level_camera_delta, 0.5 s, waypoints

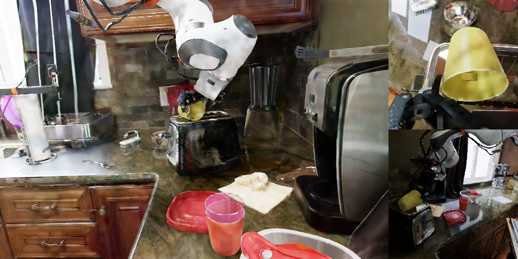R -5 147 796, -36 65 68, 90 3 44, 88. Camera 365, -1 27 96, 100 5 0

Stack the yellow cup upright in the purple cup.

R497508496501498498500
